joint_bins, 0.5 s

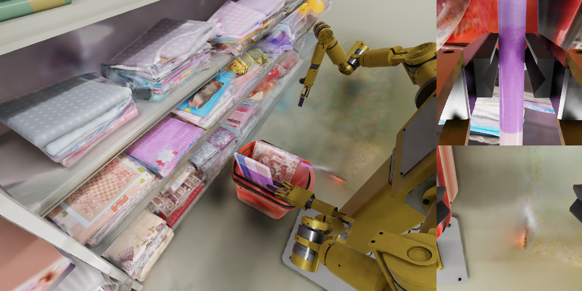R joints -48 40 85 -100 57 135 29, 423 -466 583, -1 -2 -100, 0 -100 2, 91. L joints 48 100 51 -66 6 87 31, 376 11 360, 85 -26 -45, 21 96 -17, 20. Camera 290 671 1337, 36 -57 -74, -84 -54 0

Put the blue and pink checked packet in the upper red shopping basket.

128 128 128 128 128 128 128 255 136 126 122 136 141 125 130 0
